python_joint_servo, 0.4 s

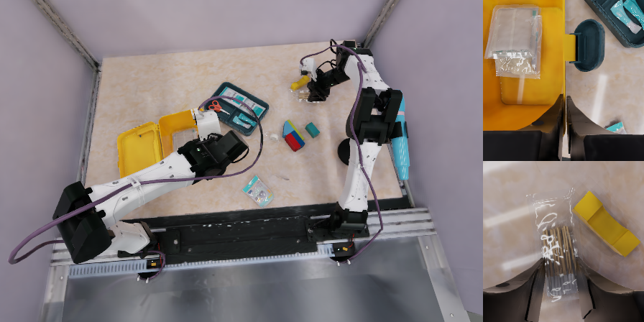R joints -9 142 122 -62 -39 -79, 511 -304 18, 20 62 -76, 95 -30 0, 40. L joints -57 90 67 -45 -40 -58, 257 74 124, 69 12 -72, 17 -98 0, 2. Camera -36 -3 840, 34 -1 -94, -8 -100 -2
right.servo_j([-0.157, 2.487, 2.131, -1.079, -0.689, -1.378])
right.gripper.move(0.040)
left.servo_j([-0.994, 1.575, 1.161, -0.779, -0.701, -1.017])
left.gripper.move(0.002)

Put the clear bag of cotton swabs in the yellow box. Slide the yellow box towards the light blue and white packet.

right.servo_j([-0.156, 2.476, 2.109, -1.075, -0.676, -1.379])
right.gripper.move(0.000)
left.servo_j([-1.001, 1.587, 1.162, -0.791, -0.717, -1.019])
left.gripper.move(0.000)
